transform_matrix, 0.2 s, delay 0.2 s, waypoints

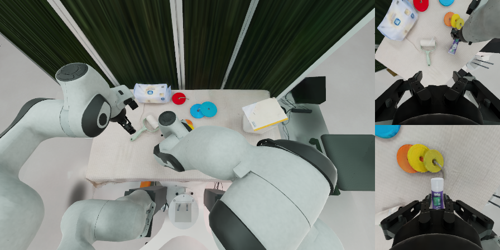R 347 78 63, -1 0 -100, -90 -43 1, 34. L 350 266 299, -1 -1 -100, -72 -69 1, 85. Camera 129 -9 889, 36 2 -93, 5 -100 0
right matrix: 0.426 -0.905 -0.005 0.347 -0.905 -0.426 -0.004 0.078 0.001 0.006 -1.000 0.063; gripper: 0.034
left matrix: 0.692 -0.721 -0.005 0.350 -0.721 -0.692 -0.007 0.266 0.002 0.009 -1.000 0.299; gripper: 0.085

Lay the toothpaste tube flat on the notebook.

right matrix: 0.437 -0.899 -0.004 0.347 -0.899 -0.437 -0.003 0.078 0.001 0.005 -1.000 0.067; gripper: 0.000
left matrix: 0.692 -0.721 -0.003 0.350 -0.721 -0.692 -0.004 0.266 0.001 0.004 -1.000 0.299
